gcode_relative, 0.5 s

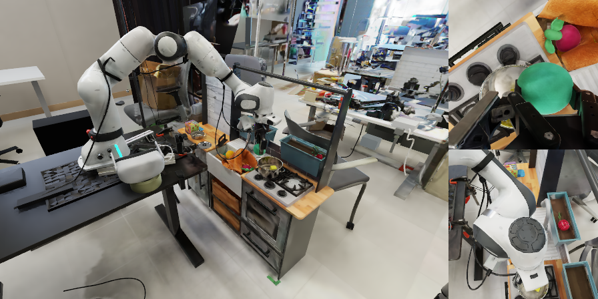R 624 -333 267, 1 1 -100, 50 87 1, 57. Camera -124 -1055 890, 50 69 -52, 81 -59 0

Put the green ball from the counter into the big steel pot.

G91 G1 X1.9 Y-19.7 Z0.7 A0.0 B0.2 C-0.1 S17.3
